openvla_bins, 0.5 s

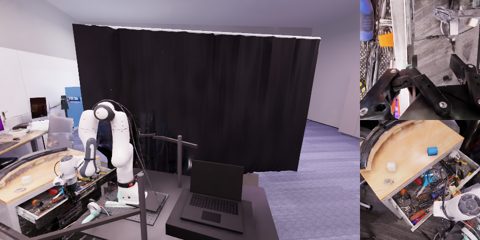R -739 560 1186, -10 94 31, 91 22 -36, 51. Camera 755, 0 -97 -24

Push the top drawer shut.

77 132 151 150 129 168 169
